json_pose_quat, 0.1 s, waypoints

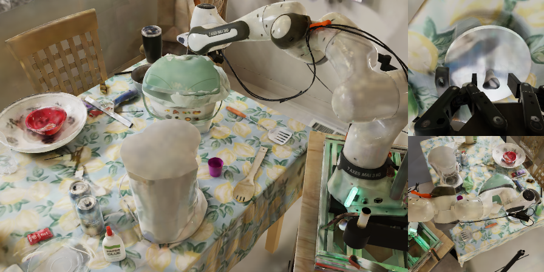R 637 -483 50, 18 8 -98, -37 93 1, 52. Camera 198 908 1058, 20 -72 -66, -96 -26 0
{"arm": {"position": [0.637, -0.483, 0.050], "rotation": [0.096, -0.185, 0.978, 0.022], "gripper": 0.052}}

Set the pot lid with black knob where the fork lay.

{"arm": {"position": [0.639, -0.486, 0.041], "rotation": [0.101, -0.178, 0.979, 0.021], "gripper": 0.002}}
